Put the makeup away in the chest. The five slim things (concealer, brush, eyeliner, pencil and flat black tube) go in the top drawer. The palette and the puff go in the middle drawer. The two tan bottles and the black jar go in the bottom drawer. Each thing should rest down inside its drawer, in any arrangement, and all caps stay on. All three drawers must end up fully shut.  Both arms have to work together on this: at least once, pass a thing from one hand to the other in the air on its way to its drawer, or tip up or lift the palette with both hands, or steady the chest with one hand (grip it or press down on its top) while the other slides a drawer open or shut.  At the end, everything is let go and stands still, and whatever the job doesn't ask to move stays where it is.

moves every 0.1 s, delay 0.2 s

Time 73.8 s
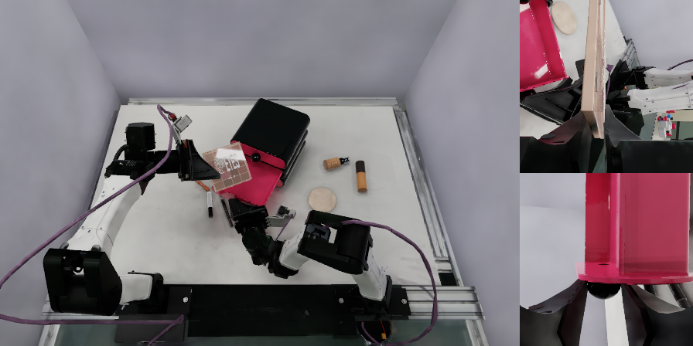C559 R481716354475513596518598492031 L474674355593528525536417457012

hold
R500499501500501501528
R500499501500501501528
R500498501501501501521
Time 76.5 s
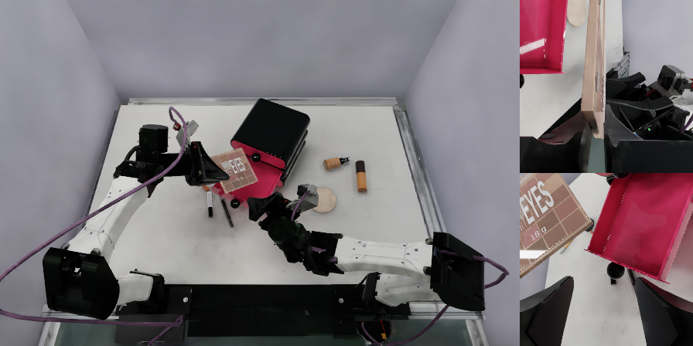C559 R502693345470528591574567504058 L480679356584545531548412498012

R533518518492493470500 L507507507478475505490
R534519518490493471500 L506507508479474505490
R536521517488493472500 L506508508479473505490
R538520516486494475500 L505507508481472505490
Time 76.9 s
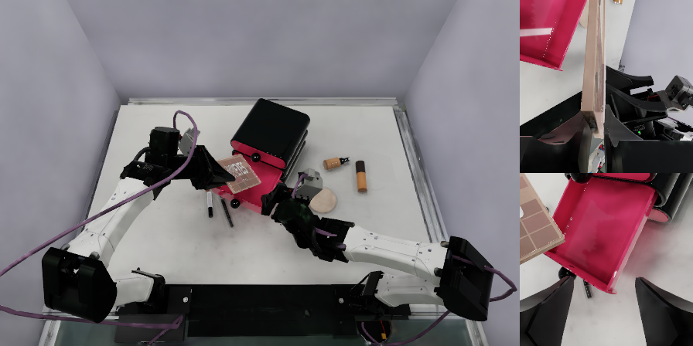C559 R513700351475544586590543504058 L483682356575556536550417525012

R538521515485494476500 L505506509482472504490
R527518510488495482500 L502504509487477503490
R528520509486495483500 L502506511489476503490
R530521509485495484500 L503507513489475503490
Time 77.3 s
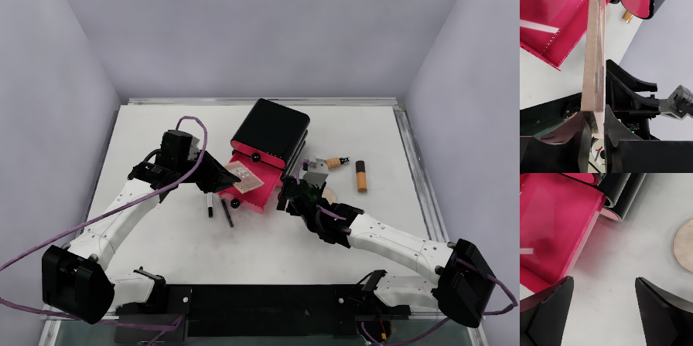C559 R525705355485560579597523501058 L485685356565565539546425548012

R527516510487496487500 L503507512491478503490
R529515510486498489500 L506516519493482503490
R528515507486497490500 L507525529495485503490
R528515508485497490500 L511532534496487503490
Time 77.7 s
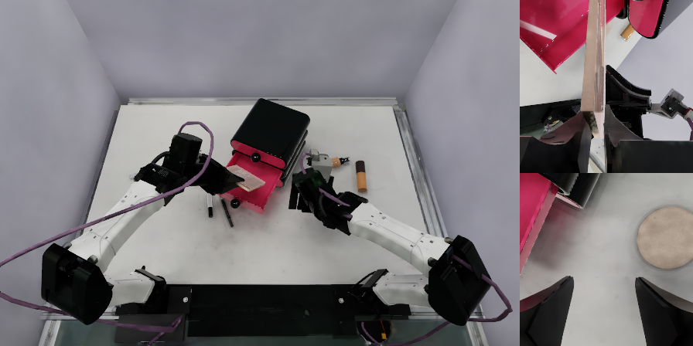C559 R534712356491572569599511501058 L487687357558569543538431561012

R534518507483498491500 L509525530499489502490
R534520505482498492500 L506512520501492501490
R532519503483498494500 L503502513503494501490
R523520503487498496500 L501502510503495501490
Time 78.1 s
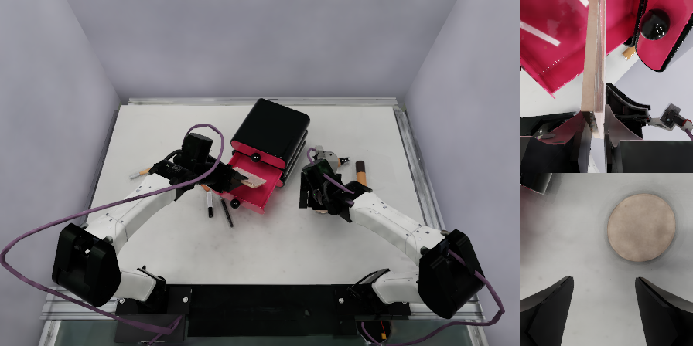C559 R544717357498583556600503500058 L489695363553573543535435567012

R514519503491498498500 L500503508502495502490
R508518504494498499500 L501503508502496502490
R507517505496499499500 L500504507501496502490
R507517505497499499500 L501504507501496502490
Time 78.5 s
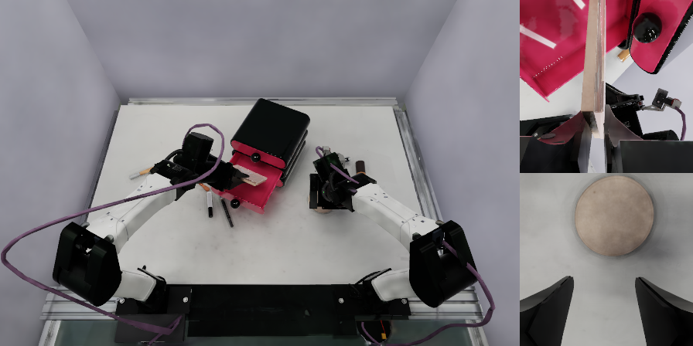C559 R550723356499589545600500500058 L489695364553572544534434567012

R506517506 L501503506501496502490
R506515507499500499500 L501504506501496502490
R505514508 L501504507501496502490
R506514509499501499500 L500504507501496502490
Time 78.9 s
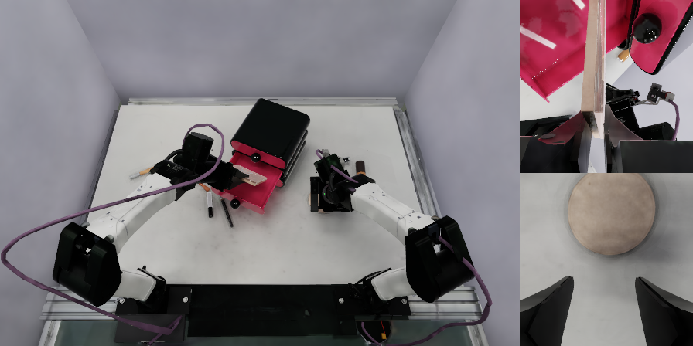C559 R551726355500590543600500501058 L489695364553572544534434567012

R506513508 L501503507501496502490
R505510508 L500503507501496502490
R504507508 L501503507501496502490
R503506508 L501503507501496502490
